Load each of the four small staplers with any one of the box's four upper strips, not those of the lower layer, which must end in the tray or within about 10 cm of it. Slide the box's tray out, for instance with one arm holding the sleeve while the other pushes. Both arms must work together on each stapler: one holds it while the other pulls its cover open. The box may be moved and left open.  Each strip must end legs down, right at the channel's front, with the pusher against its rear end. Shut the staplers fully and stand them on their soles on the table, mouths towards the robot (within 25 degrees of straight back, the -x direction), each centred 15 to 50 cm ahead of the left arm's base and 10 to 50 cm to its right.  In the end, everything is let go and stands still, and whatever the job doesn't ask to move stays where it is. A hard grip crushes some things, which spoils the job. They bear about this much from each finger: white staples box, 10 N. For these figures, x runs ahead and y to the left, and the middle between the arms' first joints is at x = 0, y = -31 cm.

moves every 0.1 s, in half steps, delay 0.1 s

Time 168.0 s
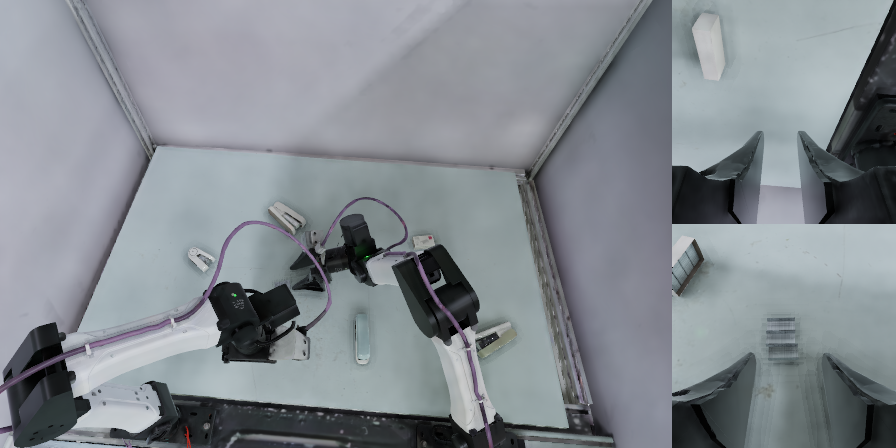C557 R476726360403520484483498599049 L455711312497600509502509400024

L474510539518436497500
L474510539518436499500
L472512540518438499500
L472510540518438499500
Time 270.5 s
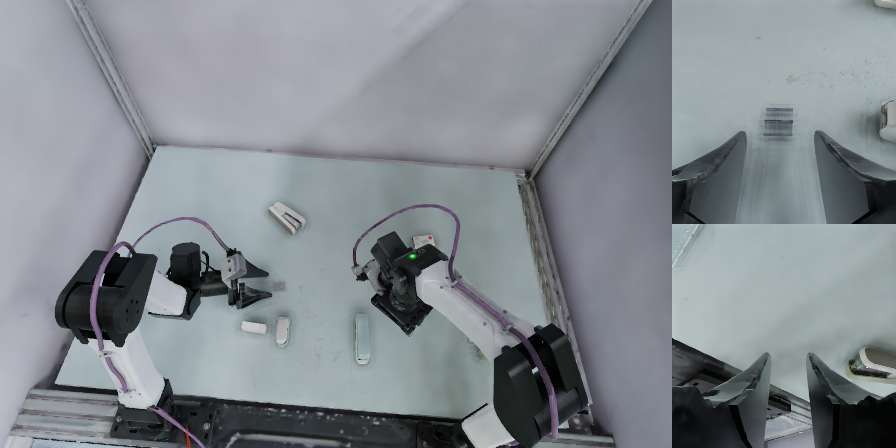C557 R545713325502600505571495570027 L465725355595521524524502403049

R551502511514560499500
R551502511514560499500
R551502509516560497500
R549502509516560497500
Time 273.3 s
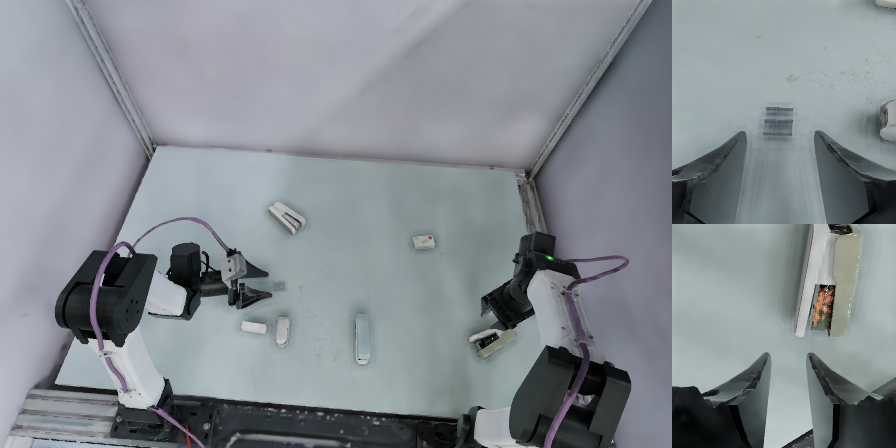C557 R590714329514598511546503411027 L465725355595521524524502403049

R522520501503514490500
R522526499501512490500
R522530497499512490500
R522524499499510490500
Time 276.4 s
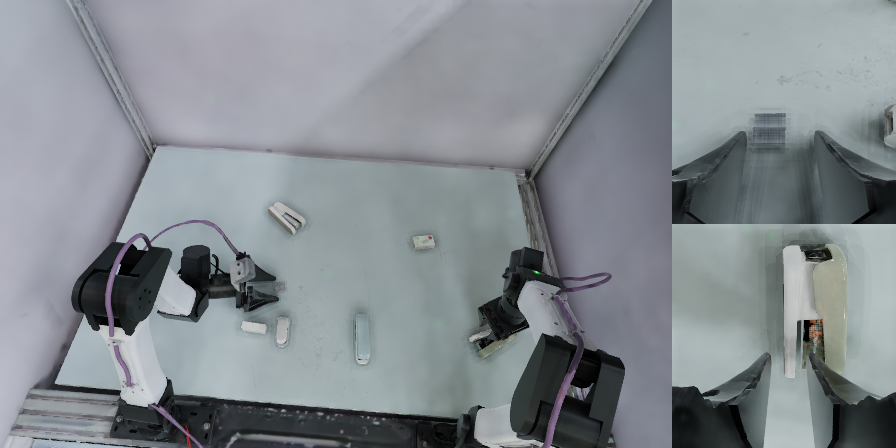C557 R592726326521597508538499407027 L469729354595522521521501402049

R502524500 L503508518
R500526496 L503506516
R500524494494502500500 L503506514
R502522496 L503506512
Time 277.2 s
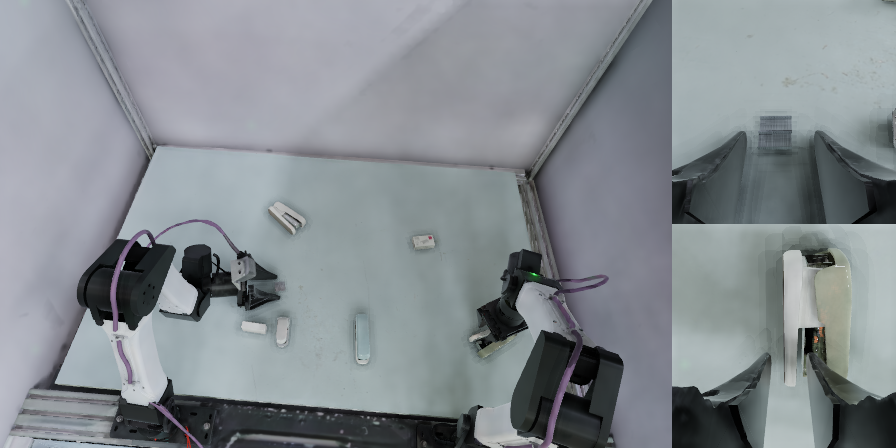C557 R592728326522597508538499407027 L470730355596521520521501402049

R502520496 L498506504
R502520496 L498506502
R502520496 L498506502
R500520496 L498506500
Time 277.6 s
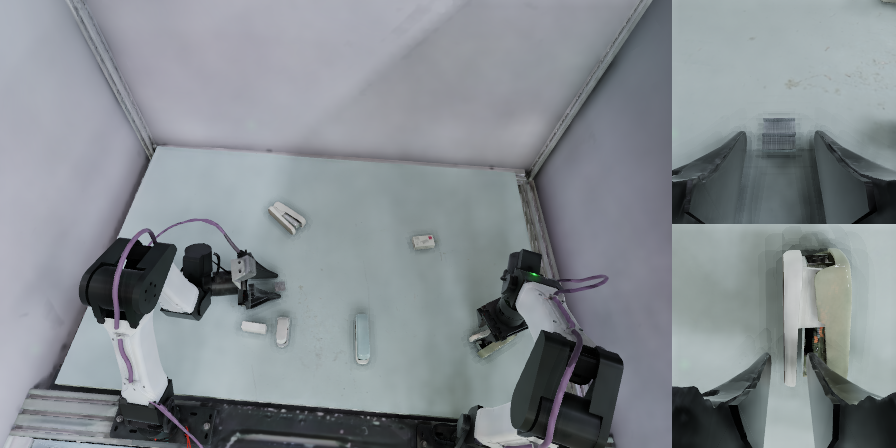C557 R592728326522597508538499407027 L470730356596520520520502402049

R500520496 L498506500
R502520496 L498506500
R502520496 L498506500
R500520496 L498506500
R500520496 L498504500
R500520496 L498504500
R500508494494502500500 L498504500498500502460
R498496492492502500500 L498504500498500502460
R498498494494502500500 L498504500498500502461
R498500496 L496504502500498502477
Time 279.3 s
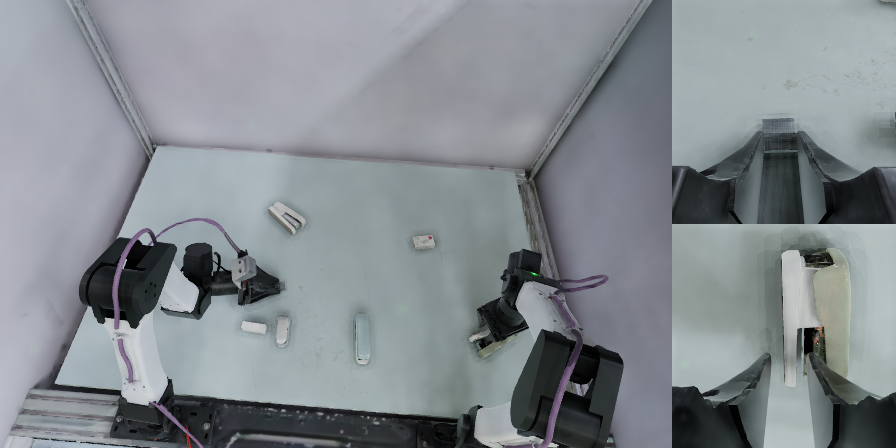C557 R592728326522597507537499407027 L470730356596520519519502402023

R498520496496498500500 L492482492494500502490
R498520496 L490474495498500502490
R498520496 L492464496502500500490
R498520498496498500473 L492466498
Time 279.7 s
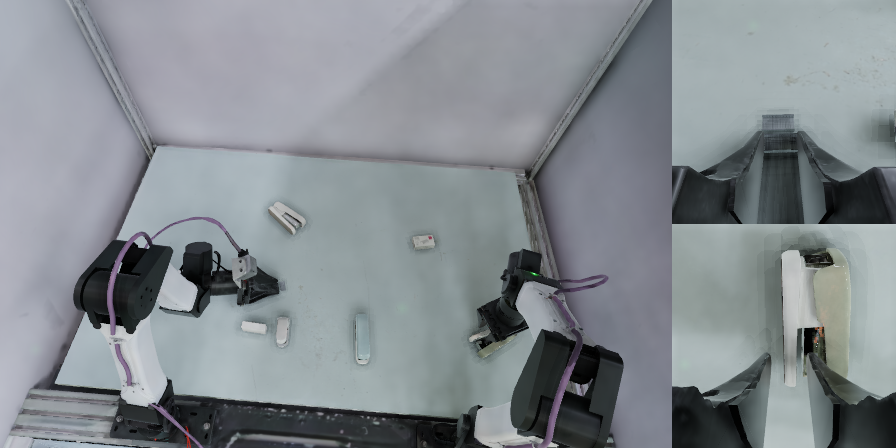C557 R592728326522597507537499407027 L470730355595524520520500402023

R498520498496498500473 L496466500504502494490
R496520502498498500483 L498466500506504492490
R494516502498498502492 L498466500506504492490
R494514502498498502492 L498466500506504492490
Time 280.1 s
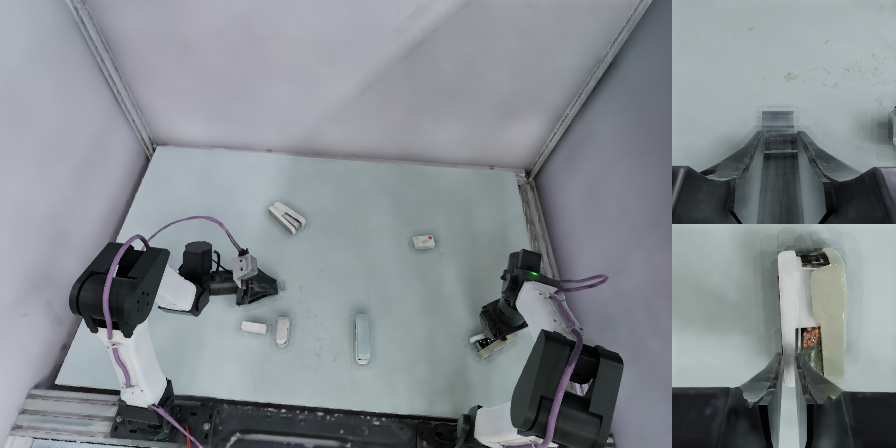C557 R592728326523597506537497407009 L469730355594525521521499402023

R496514502498498502492 L498466500506504492490
R494514502 L500466500508504492490
R494514502 L504470498508506492490
R496514502 L506478494504506492490
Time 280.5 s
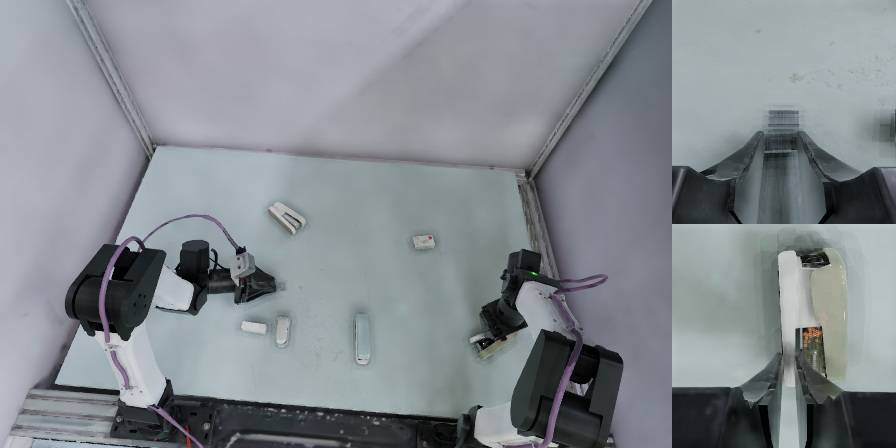C557 R592728326523597506537497407009 L468728356594525522522501403023

R496514502 L506488494502506494490
R494514502 L504494494
R496514502 L502498496
R494504496496498502492
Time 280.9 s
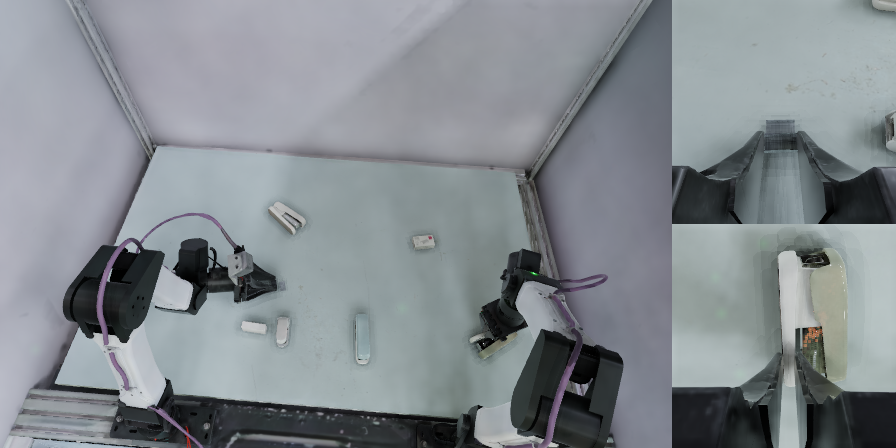C557 R592728326523597506537497407009 L469725356596521520520501402023

R491498490494498504492
R489492487492498504492 L500504498
R489492487492498504492 L500504500
R492486492494498504492
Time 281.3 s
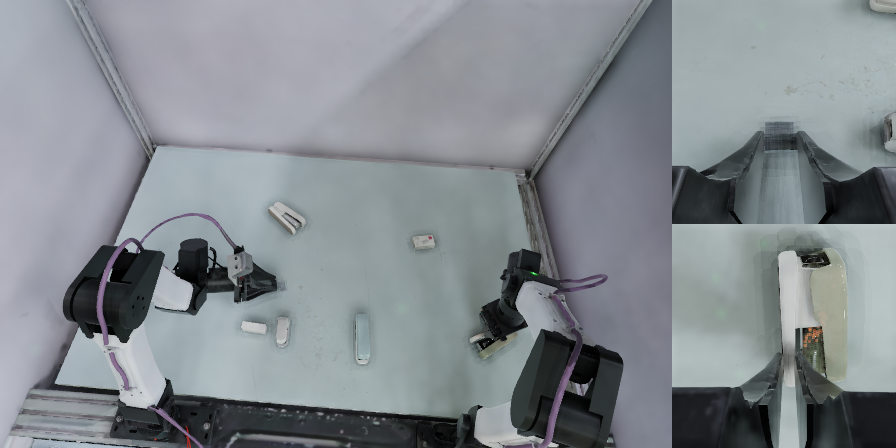C557 R592728325523597506537497407009 L469725355596521519519502402023

R494482500498498502492
R496476506
R501472516506498500492
R501470520508500500492
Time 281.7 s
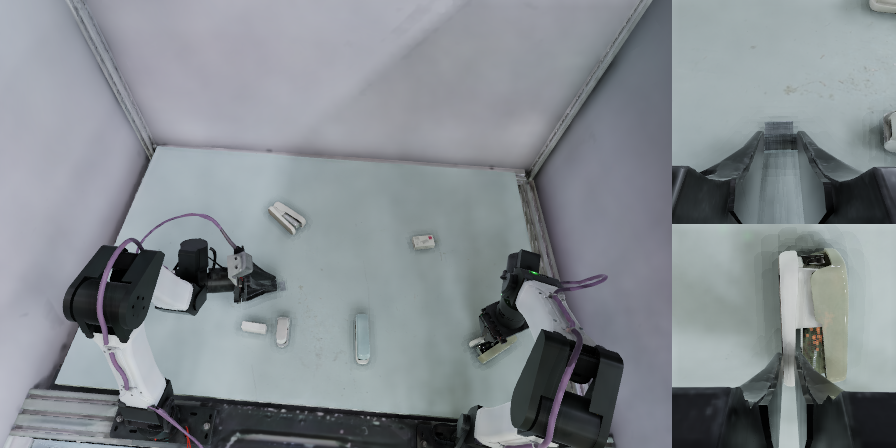C557 R592727324521598502537494407009 L469725355596521519519502402023

R501474518508500500492
R501476516506500500492
R499478514506498500492
R499480514506498500492
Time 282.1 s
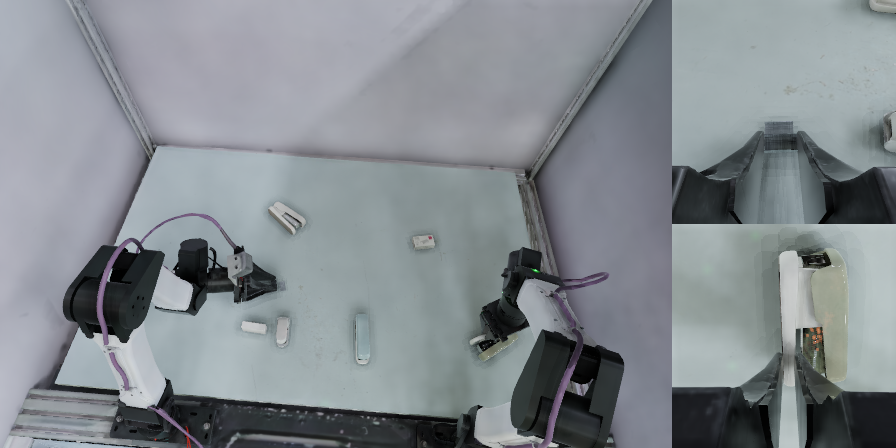C557 R592726324522598503537494407009 L469725355596521519519502402023

R499480512506498500492
R499480512506498500492
R501482512506498500492
R501486510
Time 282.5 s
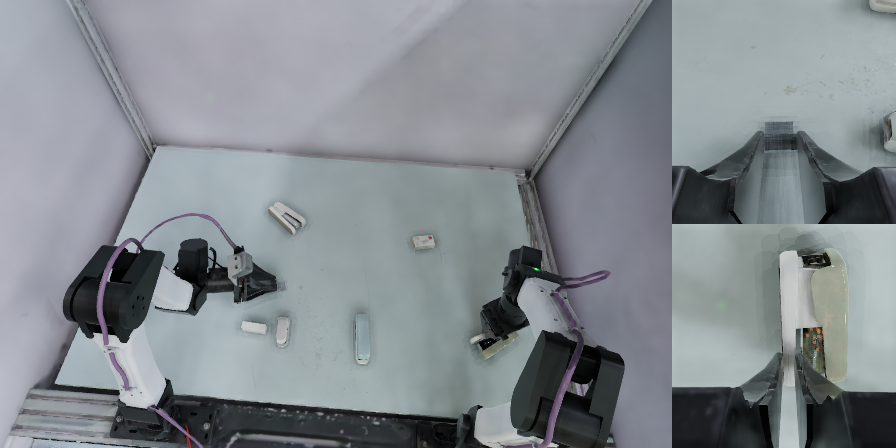C557 R592725325522598503537495407009 L469725355596521519519502402023

R498492504
hold
hold
hold
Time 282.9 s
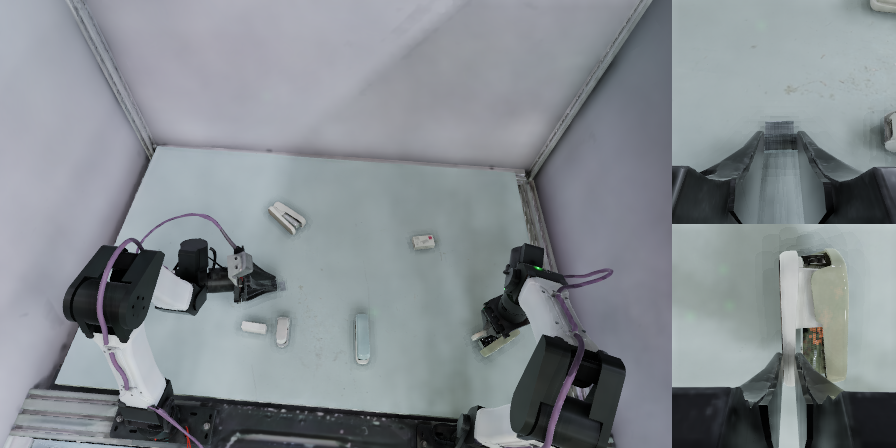C557 R592723326522597505537496407009 L469725356596521520520502402023

hold
hold
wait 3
R502510504502500500492 L498498496494498502490
R503516510504500498492 L496494492488496503490
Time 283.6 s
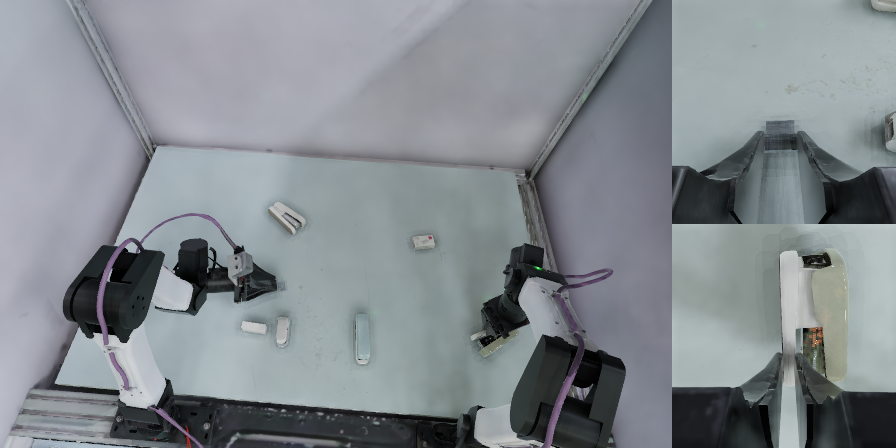C557 R592723326522597505537497407009 L469725356596521520520501402023

R502524508 L488486499486490507490
R502532502 L480474507487486511490
R500540492496500500492 L469470516483478517490
R497544486494502502492 L459474522477472521490
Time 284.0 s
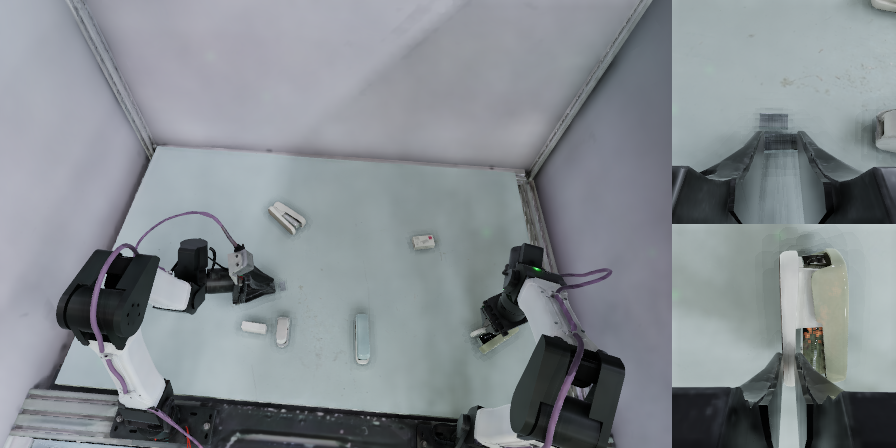C557 R592724328523597508537499407009 L468725355594526521524494403023

R499536488494502502492 L447480525473466527490
R499530490494500502492 L441486525470464532490
R499524490 L437492523466464534490
R500522492 L435494524466466536490
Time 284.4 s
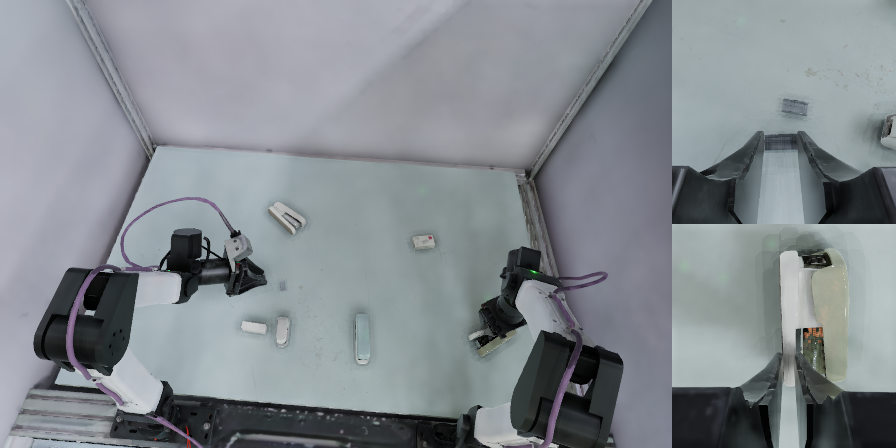C557 R592727327522597508537499407009 L462721359586540531538489408023

R499522490 L433498520464468538490
R499522490 L431500516464470538490
R499518488494502500519 L431500514464472540490
R499512490496502500519 L429500514464474540490
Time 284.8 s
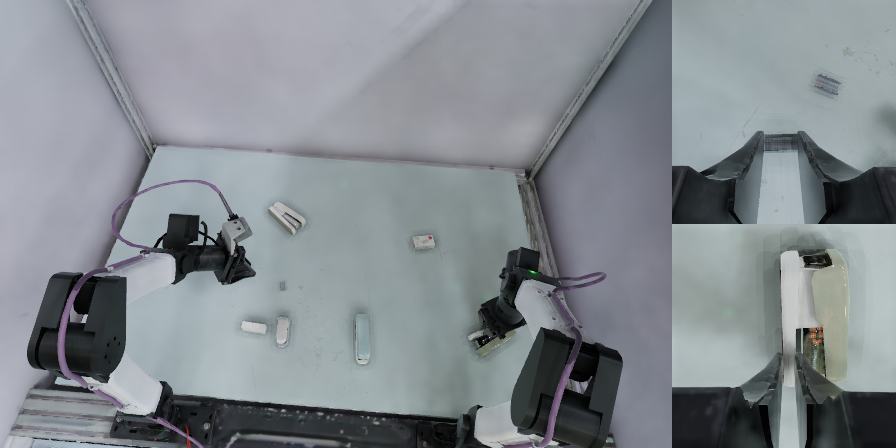C557 R592728327522597507537499407009 L454721364573559535553483417023

R499512490496500500517 L429506514464476542490
R501508490 L428514510460478544490
R501508488 L426522506458480546490
R499508488 L426522504458482546490
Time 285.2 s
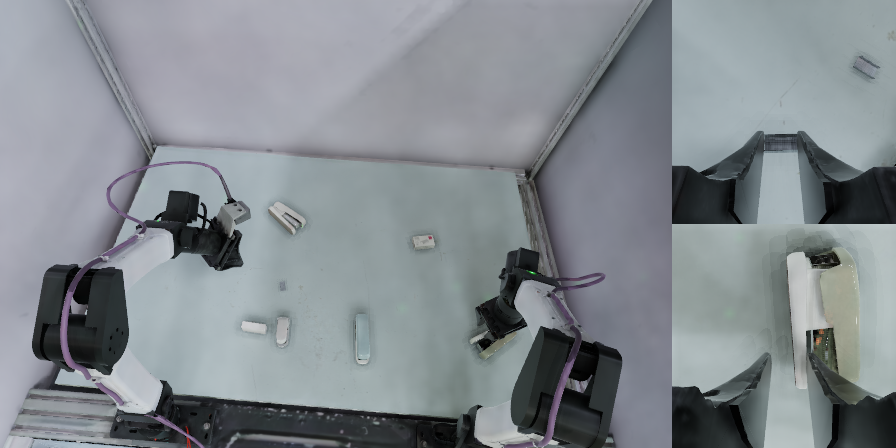C557 R592728328521597508537499407027 L445720369556576532565483426023

R499508490 L426518504458486546490
R499508490 L426516502460488546490
R501508488 L426516500459492548490
R501508488 L426516498459494548490
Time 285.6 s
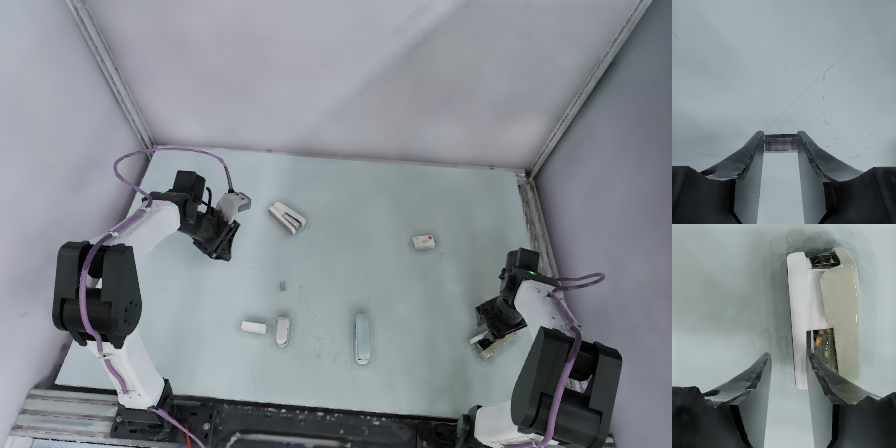C557 R592728328522597508537499407027 L436722373537591521573486433023

R501508488 L426518496459498550490
R499508490 L426518494459500550490
R499508488 L428520494459504550490
R499508488 L430520496459508550490
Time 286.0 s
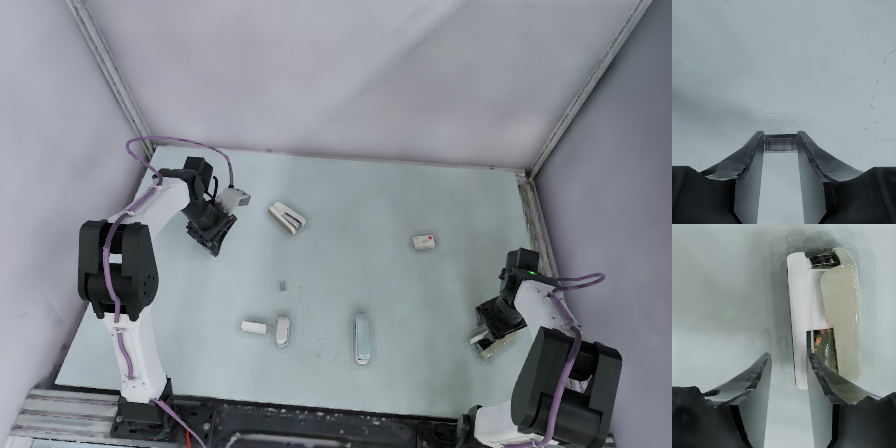C557 R592728328522597508537499407027 L427725377515599506578492438023

R501506488 L440524499462510544490
R501506488 L448524497468510538490
R499508488 L460518494474510529490
R499506490 L472512494481508521490
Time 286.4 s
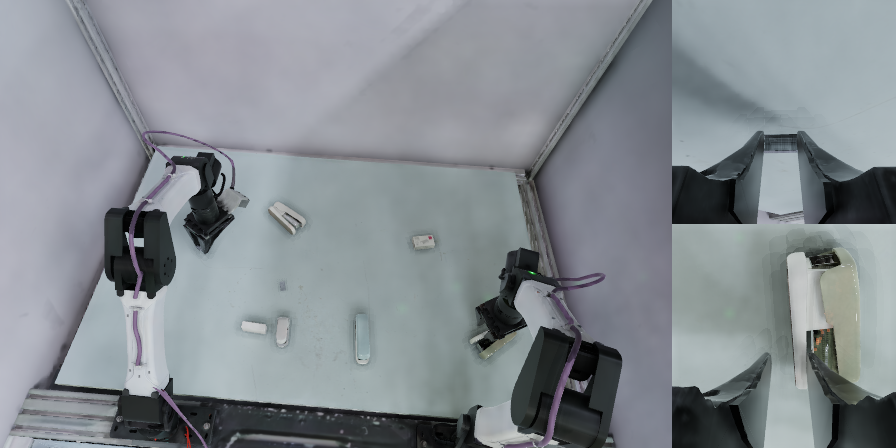C557 R592728328522597508537499407027 L419730381497600492578498438023

R499506490 L482508497487508515490
R501508488 L488508499491508511490
R501508488 L494510498492506506490
R501508488 L498514498494506504490
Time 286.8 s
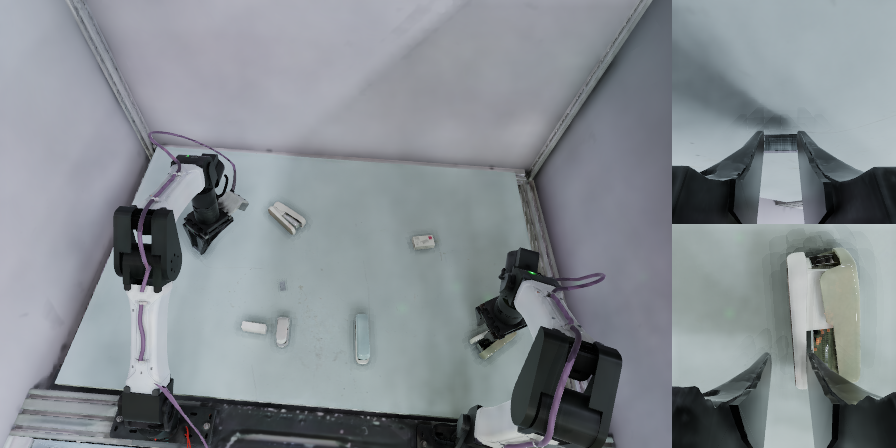C557 R592728328522597508537499407027 L416733381491599488578499437023

R499508488 L500512496494506504490
R499508488 L500512494496506502490
R499506490 L500514494496506502490
R499506488 L500514494496506502490
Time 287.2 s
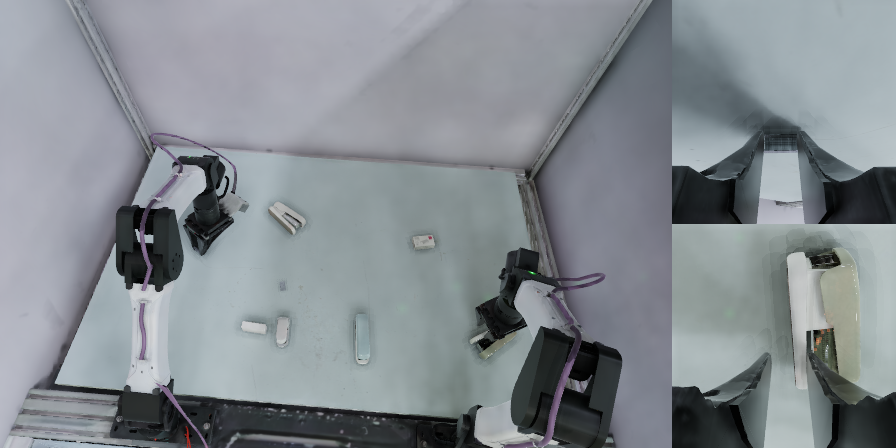C557 R592728328522597508537499407027 L416734382490599487578499437024

R499508488 L500512492494506502490
R501506488 L499512490494506502490
R501506488 L499512490494506502490
R501506488 L499510490494506502490
R499506490 L499510490494506502490
R499508488 L499510490494506502490
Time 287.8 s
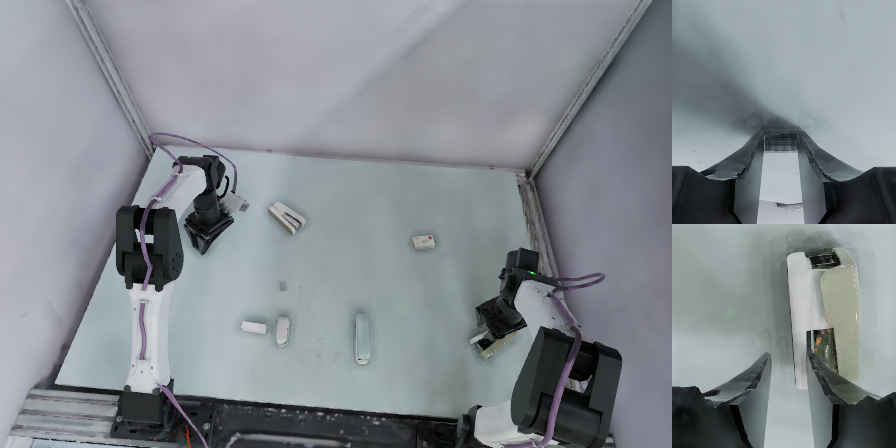C557 R592728328522597508537499407027 L416734382490599487578500437024

R499506490 L501510490494504502490
R499506488 L501510490494502502490
R501506488 L500510492
R501506488 L500510492
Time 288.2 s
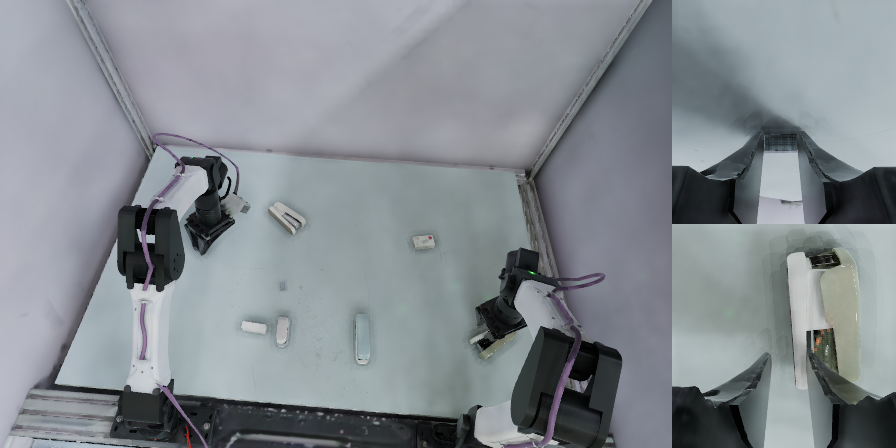C557 R592728328522597508537499407027 L416734382488598487576501435024

R501506488 L500510492
R499506490 L500508494
R499506490 L500508496
R499506488 L502508498
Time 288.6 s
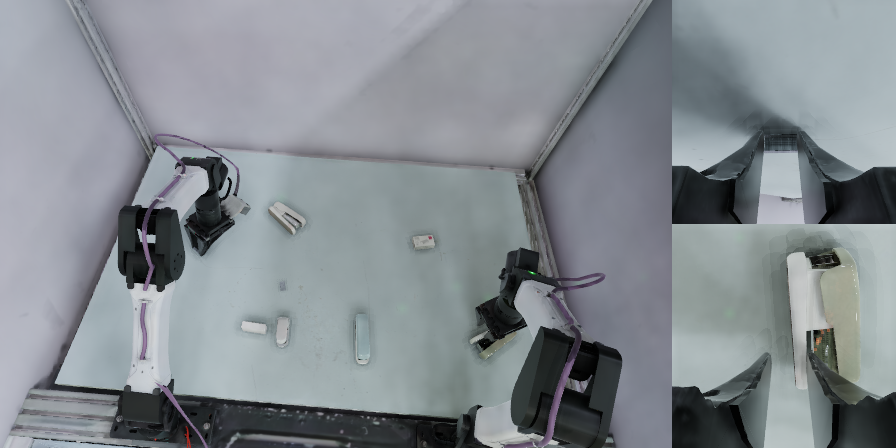C557 R592728328522597508537499407027 L416734381487598486576501435024

R501506488 L502508498
R501508488 L502508498
R499508488 L502508498
R499506490 L502508498
R499506490 L502508498
R501508488 L502508498
R501506488 L502508498
R501506488 L502508498
R497502484494500500500 L502508498
R495498480492500500500 L502508498
R495490478490500501500 L504508498
R493484476490500501500 L504508498
R493472478490500501500 L504508498
R493462478490500501500 L502508498
R495436486494500498500 L502508500
R498410504 L502508498
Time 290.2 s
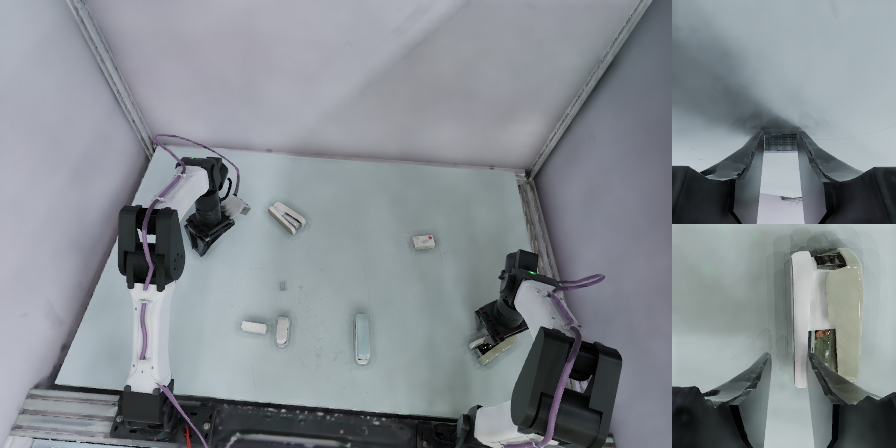C557 R590728324520598502538495407027 L416734381487598486576501435024

R501418520508500494500 L502508500
R503438520508502492500 L502508500
R500466508504502494500 L502508500
R502474504502504496500 L504508500
